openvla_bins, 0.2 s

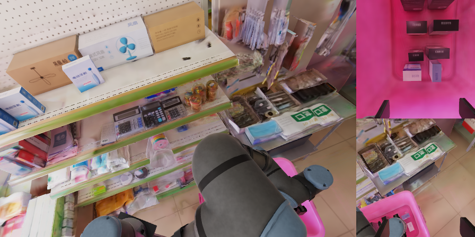R 484 12 309, 30 13 95, 94 14 -31, 88. L 497 369 807, 15 59 79, -10 -79 61, 87. Camera 468, -16 -59 -79

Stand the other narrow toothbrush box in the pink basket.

128 128 128 128 128 128 255 127 128 127 128 128 128 254
